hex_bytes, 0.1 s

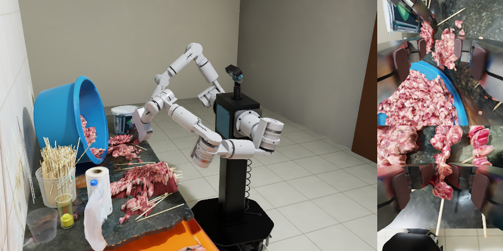R -378 849 2028, -49 84 -23, -28 10 95, 26. L -319 731 1811, -34 61 72, 35 79 -50, 66. Base. Head 0 30. Camera 1640, 0 34 94, 100 0 0

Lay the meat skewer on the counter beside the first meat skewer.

7FA8027ED80080080092D8008008008008008005C2800800800800800
